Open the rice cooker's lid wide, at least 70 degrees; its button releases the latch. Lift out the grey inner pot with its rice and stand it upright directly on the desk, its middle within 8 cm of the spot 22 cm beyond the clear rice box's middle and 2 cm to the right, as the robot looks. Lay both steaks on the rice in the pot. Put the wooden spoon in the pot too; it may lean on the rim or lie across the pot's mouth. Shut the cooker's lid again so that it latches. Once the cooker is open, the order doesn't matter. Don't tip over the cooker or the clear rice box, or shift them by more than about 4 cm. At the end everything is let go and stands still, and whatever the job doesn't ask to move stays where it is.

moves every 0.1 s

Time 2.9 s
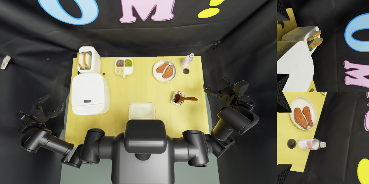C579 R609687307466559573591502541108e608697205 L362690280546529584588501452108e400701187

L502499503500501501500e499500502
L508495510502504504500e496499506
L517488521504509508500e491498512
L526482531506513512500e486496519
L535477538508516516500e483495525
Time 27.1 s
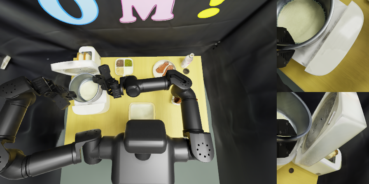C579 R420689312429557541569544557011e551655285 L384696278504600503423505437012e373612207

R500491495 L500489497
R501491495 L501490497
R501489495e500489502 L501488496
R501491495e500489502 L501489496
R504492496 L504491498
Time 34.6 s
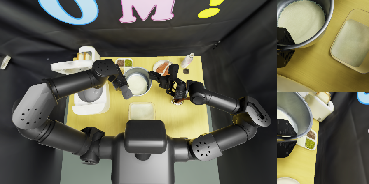C579 R513692320440558555580543542011e627647243 L471698294504600503411505454012e411589253

R506513502 L508512503
R505514502 L506513503
R503514501 L504514502
R501515500499501501490 L503514501
R500516500 L502514501
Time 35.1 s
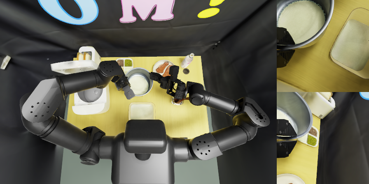C579 R515699320440558555580543541011e627648242 L473705295504600503411505455012e414591258

R499516499 L501515500
R499516499 L501516500
R499517499 L501516500
R499517499 L500516500
R499514499 L500513500
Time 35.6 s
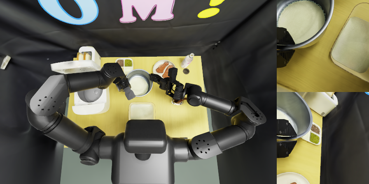C579 R515706320440558555580544541011e627651242 L473712295504600503411505455012e416593261

R499514499 L501513500
R499515499 L501515500
R499517499 L500516500
R498515499 L500514500
R499515499 L500514500
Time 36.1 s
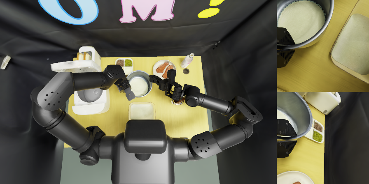C579 R515713320440558555580544541011e626653243 L473719295504600503411505454012e417596265

R499515499 L501515500
R499516499 L501515500
R499516499 L501515500
R499517499 L501516501
R499513499 L500512500
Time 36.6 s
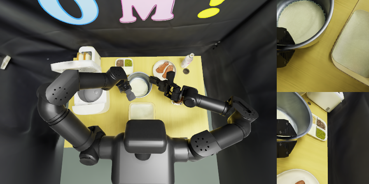C579 R515720320440558555580544541011e625656244 L473726295504600503411505454012e419599268

R498509499 L500508500e496509505
R499507500 L501506501e495509504
R499507499 L501506500
R499507499 L501506500
R499508499 L501507500
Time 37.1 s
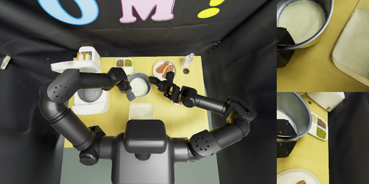C579 R515722321440557556580544541011e625657244 L472729295504600503411505454012e419602270

R499510498 L501508500
R500509496499500499529 L501506499499500499522
R500509495498500499529 L501505498499500499522
R501508496498500499525 L500503497499500500519
R502506498499500499510 L500502498499500500508
